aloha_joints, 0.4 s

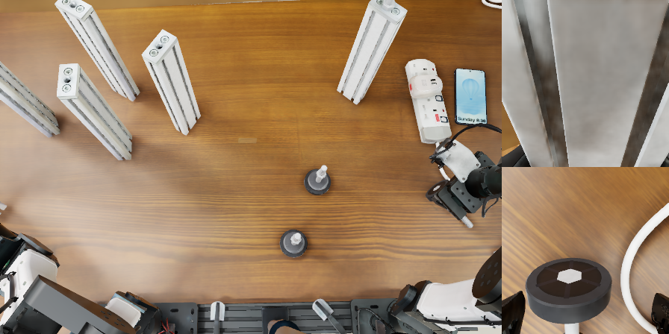R joints -35 93 52 -44 -13 -75, 254 -377 52, 19 14 -97, 67 -75 3, 81. L joints 57 77 26 43 0 0, 220 590 210, 54 83 -15, 84 -54 0, 60. Camera 28 32 911, 31 1 -95, -2 -100 -2
[1.003, 1.352, 0.447, 0.746, 0.006, -0.003, 0.64, -0.603, 1.625, 0.913, -0.774, -0.229, -1.310, 0.86]

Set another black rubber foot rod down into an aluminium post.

[1.001, 1.413, 0.383, 0.812, 0.003, -0.006, 0.46, -0.574, 1.676, 0.831, -0.669, -0.220, -1.272, 0.85]
